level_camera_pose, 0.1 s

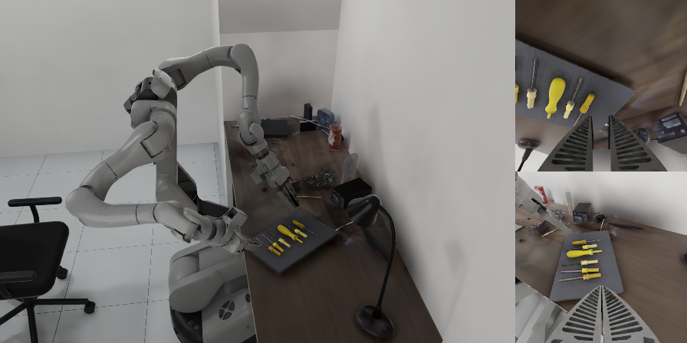R -1 1098 1154, 60 67 44, 59 0 -81, 0. L 148 1144 1432, 53 80 -27, 39 5 92, 27. Camera 1239, 0 56 83, 100 0 0
R500774538560567544559500419000 L537786608553580473539505592027

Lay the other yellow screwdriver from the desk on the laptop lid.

R500774539560567544559500419000 L545785628556581485518506598028
